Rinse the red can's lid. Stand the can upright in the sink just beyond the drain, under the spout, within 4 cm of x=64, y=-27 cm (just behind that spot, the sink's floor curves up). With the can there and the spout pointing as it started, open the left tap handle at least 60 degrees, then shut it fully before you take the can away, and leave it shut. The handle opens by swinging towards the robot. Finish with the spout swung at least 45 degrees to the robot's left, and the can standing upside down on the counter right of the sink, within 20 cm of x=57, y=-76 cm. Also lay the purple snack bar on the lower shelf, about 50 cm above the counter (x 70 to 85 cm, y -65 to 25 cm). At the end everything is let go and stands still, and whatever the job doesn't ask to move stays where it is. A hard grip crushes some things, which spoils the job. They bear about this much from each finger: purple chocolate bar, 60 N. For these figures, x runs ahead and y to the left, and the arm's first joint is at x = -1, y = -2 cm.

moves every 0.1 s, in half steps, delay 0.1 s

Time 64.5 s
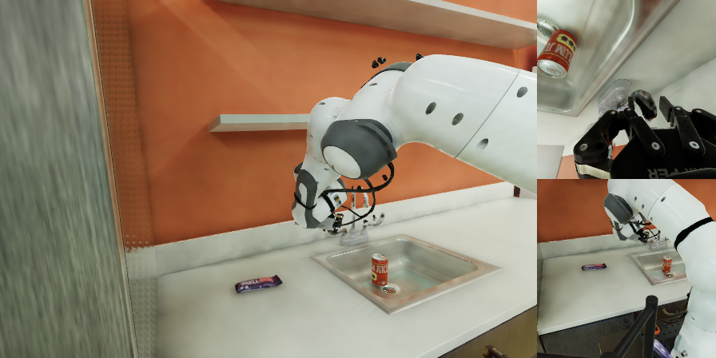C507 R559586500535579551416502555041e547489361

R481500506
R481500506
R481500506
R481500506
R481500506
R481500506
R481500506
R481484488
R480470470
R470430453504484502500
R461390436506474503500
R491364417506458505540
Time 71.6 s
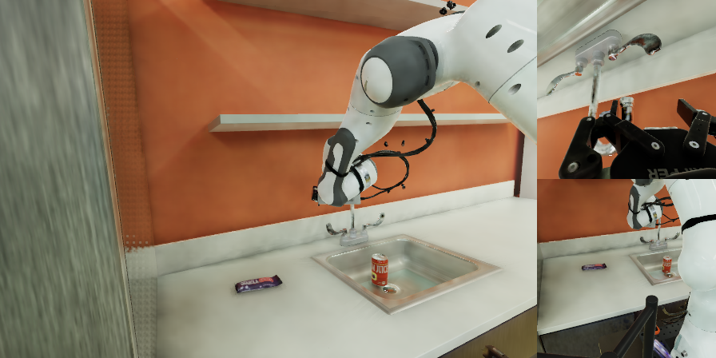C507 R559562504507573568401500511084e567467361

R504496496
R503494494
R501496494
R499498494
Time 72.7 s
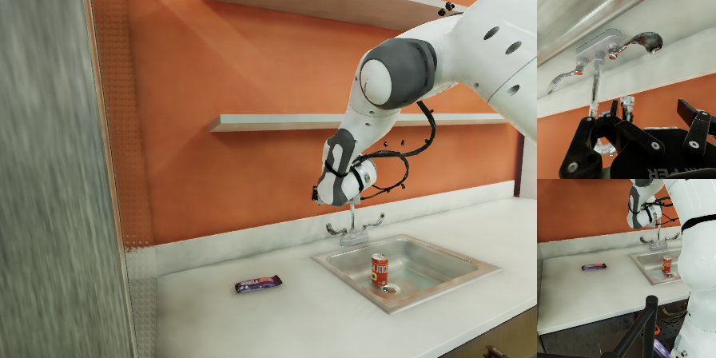C507 R560562504508573568401500512084e567467361

R501502494
R498502496
R498500496
hold
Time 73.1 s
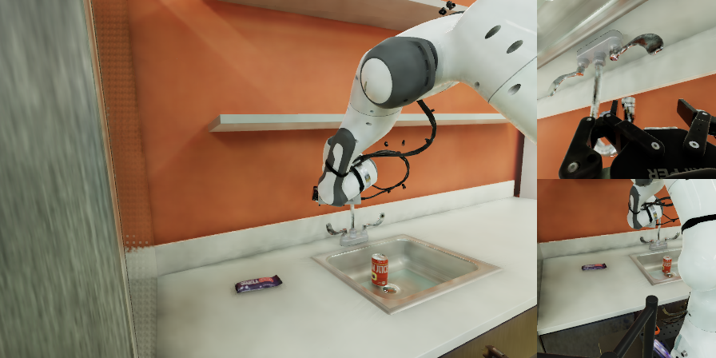C507 R560562504508573568401500512084e567466361

hold
hold
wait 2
R513500485
R525498470
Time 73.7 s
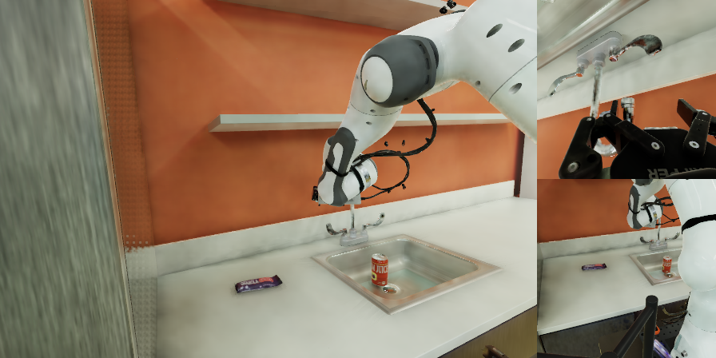C507 R560562503508573567401500512084e567466361

R530498430
R529496396
R550510380498506500500
R569522377494512503500
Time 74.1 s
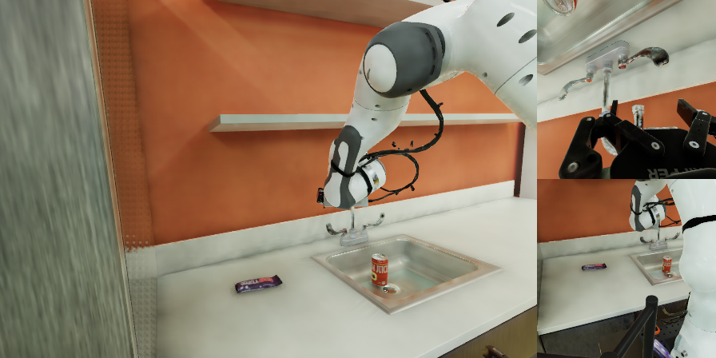C507 R564563495508574567401501512084e567462357

R590536391494518505500
R604544407494522505500
R604560433495524506500
R596572452495524506500
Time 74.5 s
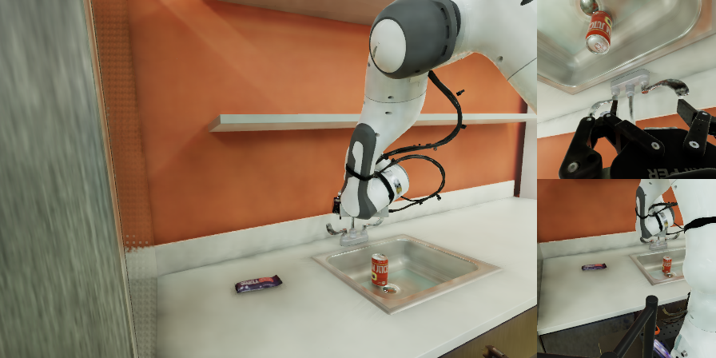C507 R576571478513577562402501519084e567457352

R582586483497524506500
R573598510499524506500
R564606532500522504500
R556610545502522504500
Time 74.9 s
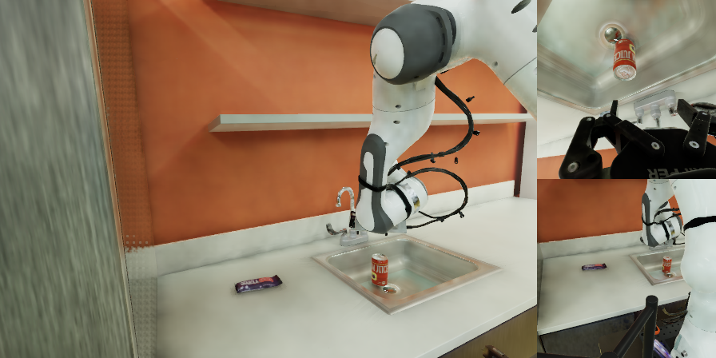C507 R588583470517581555404501529084e569459355

R546598554504518502500
R537588557504516502500
R530568553506514503500
R524552548506512503500
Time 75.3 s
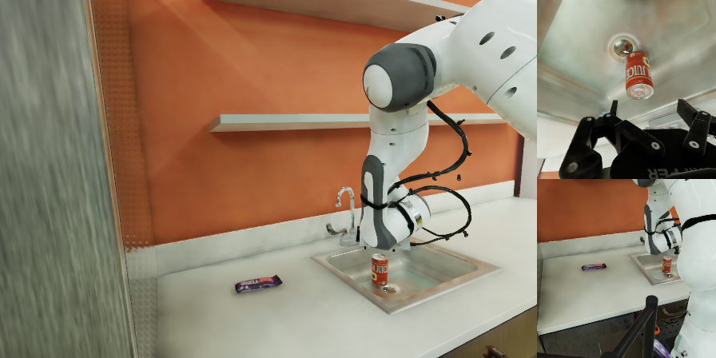C507 R595597471521583551407501536084e569468364

R516532544506508501500
R511518537508506501500
R507508533508506501500
R507506531508506503500
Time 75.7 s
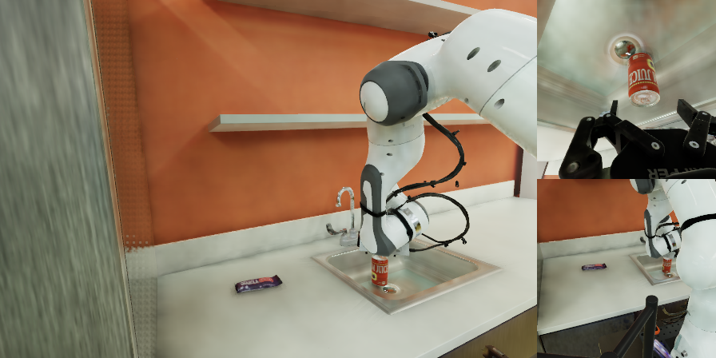C507 R597602474522583551407502538084e569472367

R506506529506504503500
R506506527506504503500
R506506525506504501500
R507506517
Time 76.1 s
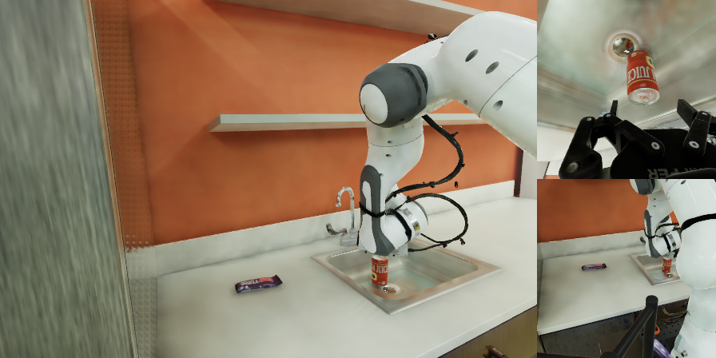C507 R597602475522583551408500539084e569473368

R503506510
R502502504
hold
R502494500
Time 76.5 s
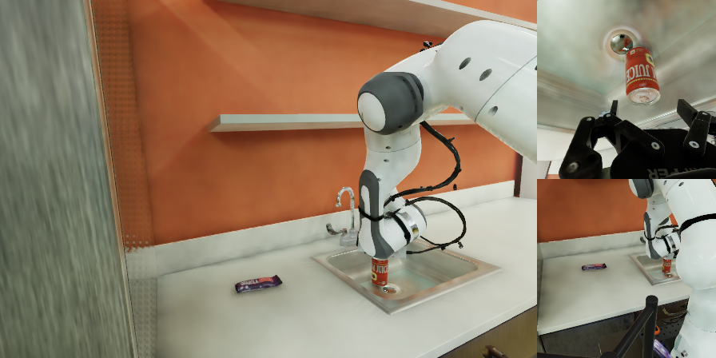C507 R597603477522582553408500540084e568476369

R502494498
R502494496
R502496496
R500496496
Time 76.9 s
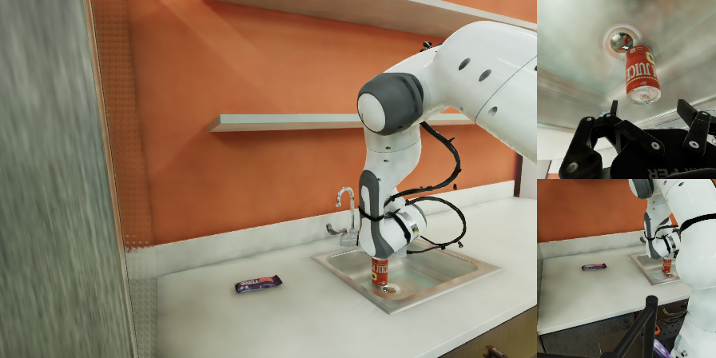C507 R597603478523582553408500540084e568476369

R498496496
R498498496
R498498496
R502518502
R503538510
R507558515
R508574521
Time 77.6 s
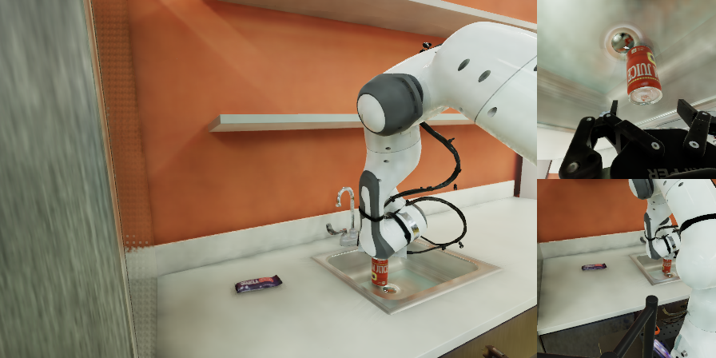C507 R598604478523582553408500540084e568477369

R506574523
R504566522
R500548520
R498530518
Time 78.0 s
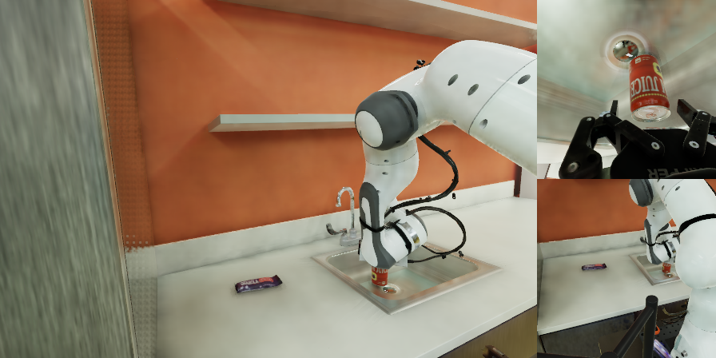C507 R599612478523582552408501539084e568483373

R497518516
R497514512
R497512510
R499514508
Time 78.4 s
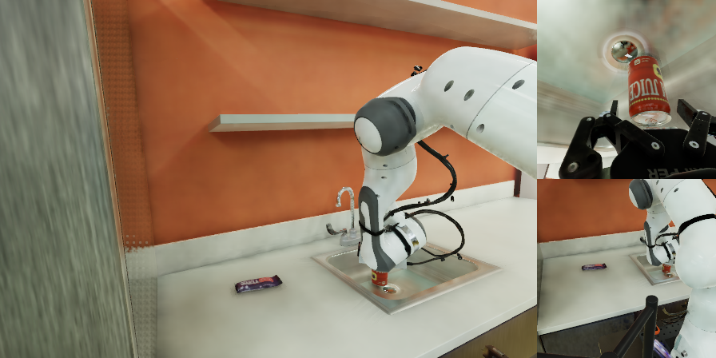C507 R599614479523582552408501539084e568485374

R499514508
R499510506
R500506504
hold
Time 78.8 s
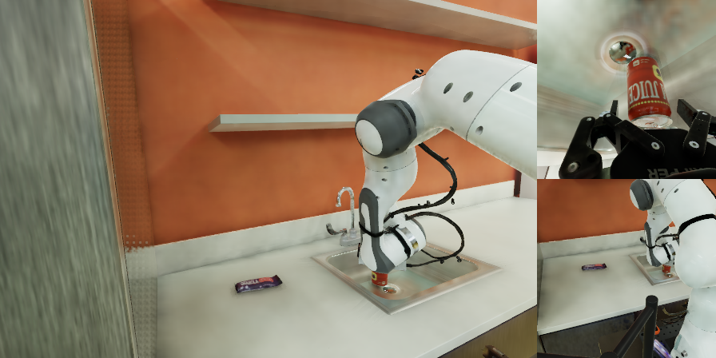C507 R599615480523582553408500540084e569486374

hold
hold
hold
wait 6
R500498498500500500460
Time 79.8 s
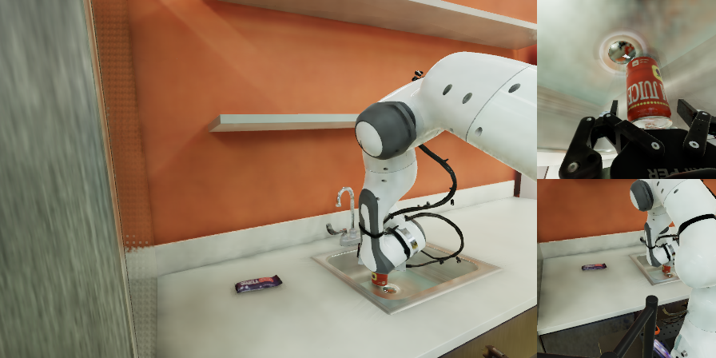C507 R599616481523582553408500540084e569487375

R500498498500500500460
R500498498500500500460
R500498498500500500460
R500498498500500500460
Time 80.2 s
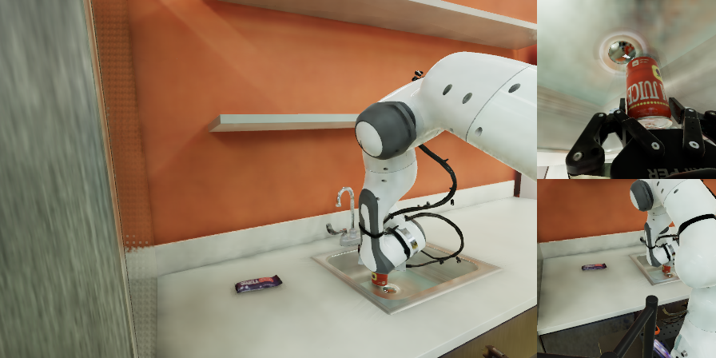C507 R599616481523582553408500540061e569487375

R500498496500500500460
R500498496500500500460
R500498496500500500460
hold
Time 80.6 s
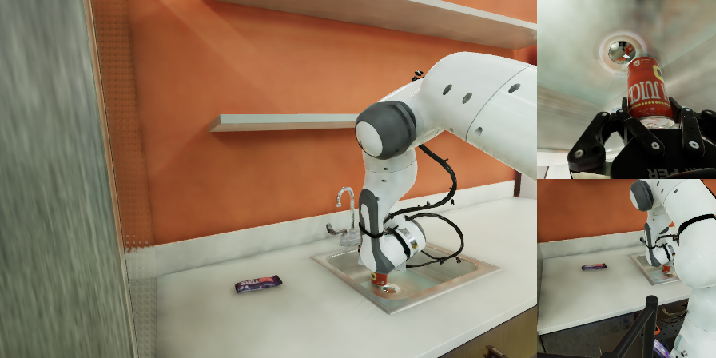C507 R599615481523582553408500540058e569487375

hold
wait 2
R500474498
R502448496
R511408493484490495490
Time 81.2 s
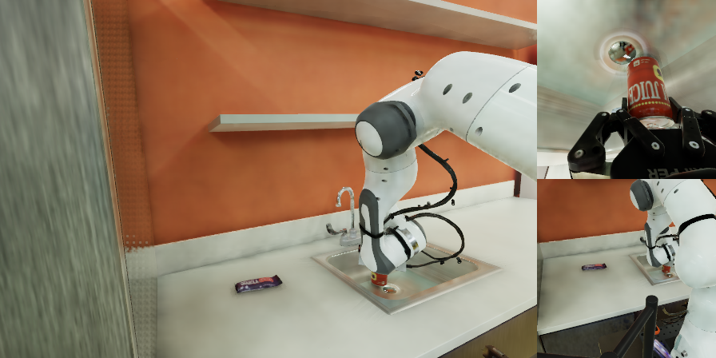C507 R599615480522582553408499540058e569485374

R521372488471478489490
R534344479453468484490
R546324474445460483490
R561328469441456483490
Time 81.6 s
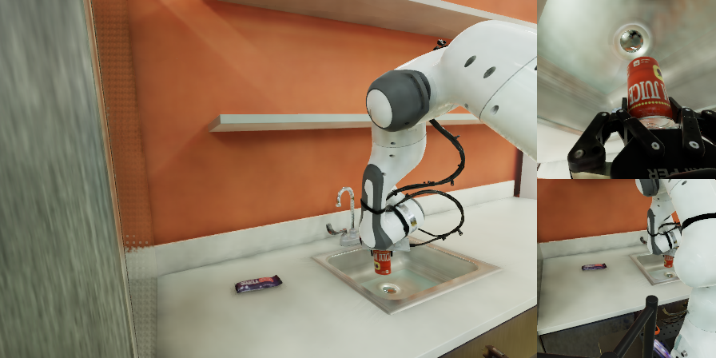C507 R601602479523587543406510532058e575473370

R571340468441454483490
R589374472443452481490
R600406479444452479490
R622444484444454477490
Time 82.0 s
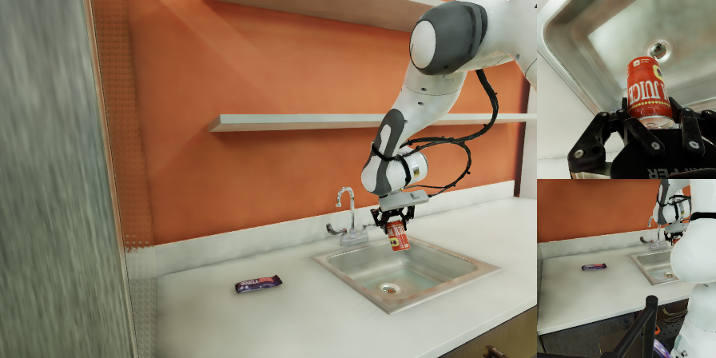C507 R611580473523595520403523506058e590457361

R639468490444454475490
R655486495444454475490
R666498502444454475490
R672506507442456475490
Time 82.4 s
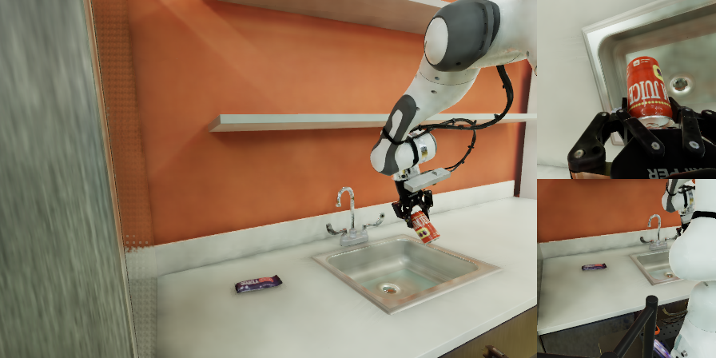C507 R630573466530595498407529476058e597457362

R674510509442456473490
R676510509442456473490
R676508509442456473490
R676508509442456473490
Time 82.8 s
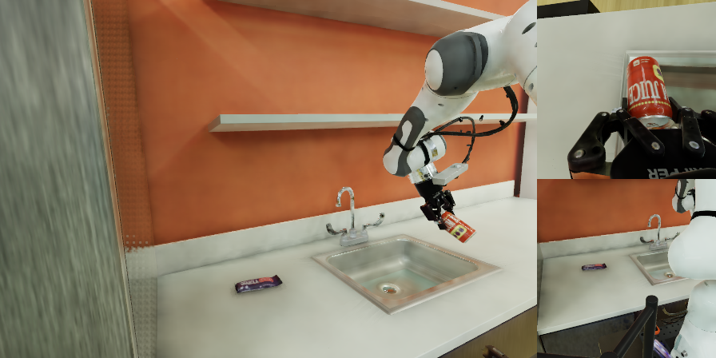C507 R653574463541589479418526448058e602465370

R676506509442456471490
R664520512444456471490
R651534513444458471490
R627548515450464474490
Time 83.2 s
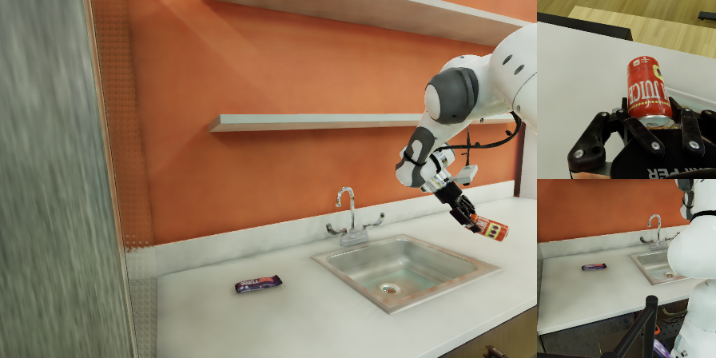C507 R676577460556576467434516426058e606477377

R607558517456468476490
R584554521464472479490
R568546522469476481490
R550536522479484484490
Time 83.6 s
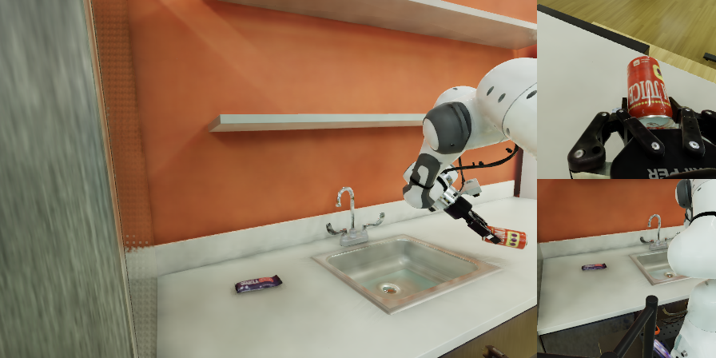C507 R689587459566564462448503415058e609490382

R540530522489490487490
R532528521493494487490
R529528519497496490490
R527528518497496490490
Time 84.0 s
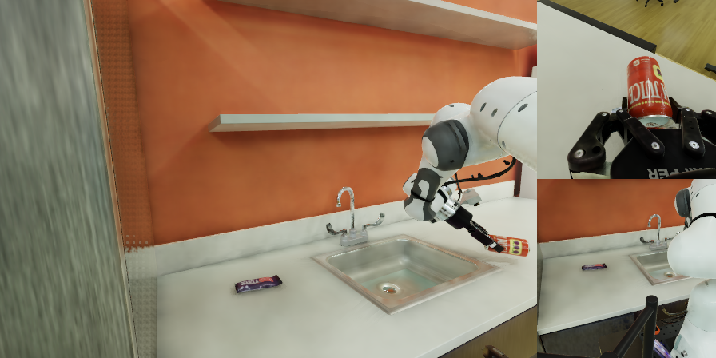C507 R691594459569561461451499413058e610498385

R525528516497496490490
R525518516499498490490
R523508516499498490490
R523498516501498490490
